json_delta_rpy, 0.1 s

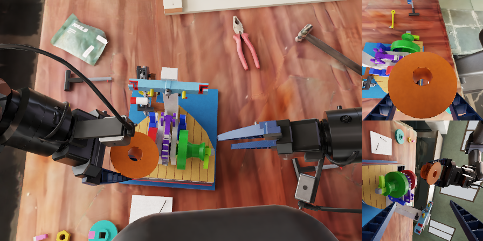R 287 -111 266, 10 93 -36, -10 37 92, 100. L 281 85 217, -14 -64 -75, -99 11 9, 70. Camera 134 -7 775, 37 -3 -93, -7 -100 0

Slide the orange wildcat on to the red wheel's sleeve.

{"right": {"position": {"x": 0.1, "y": 13.1, "z": 2.0}, "rotation": {"roll": -2.0, "pitch": -6.3, "yaw": 3.9}, "grip": 1.00}, "left": {"position": {"x": 1.5, "y": -8.1, "z": 2.5}, "rotation": {"roll": 1.3, "pitch": 0.0, "yaw": -0.7}, "grip": 0.54}}
